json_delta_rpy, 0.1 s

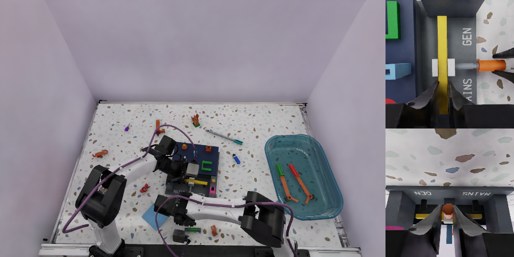R 201 41 49, 31 -5 -95, 12 99 -1, 14. L 288 56 51, -10 -70 -71, -99 14 1, 12. Camera -94 14 996, 56 1 -83, 1 -100 -1

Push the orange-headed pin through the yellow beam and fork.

{"right": {"position": {"x": 0.7, "y": -0.2, "z": -0.2}, "grip": 0.00}, "left": {"grip": 0.00}}
